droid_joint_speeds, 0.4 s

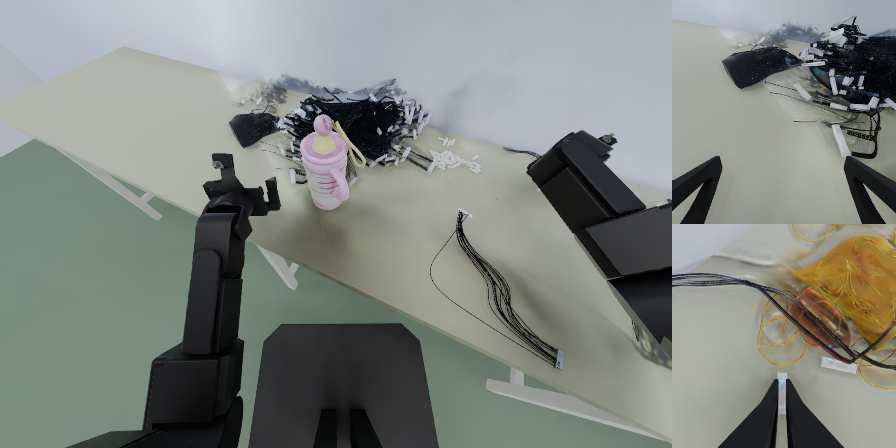R joints -33 41 28 -74 -42 -72 66, 584 -527 13, 23 -45 -86, -89 -45 -1, 6. L joints -2 -4 0 112 6 1 -40, 558 218 61, 94 -1 -34, -1 -100 3, 99. Torso joints 115. Base. Camera 218 24 447, 50 0 -86, -1 -100 0

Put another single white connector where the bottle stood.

[0.00, 0.01, -0.01, -0.01, 0.00, -0.01, 0.00, 0.98, 0.00, 0.00, 0.00, 0.00, 0.00, 0.00, 0.00, 0.01, 0.000, 0.000, 0.000, 0.000]
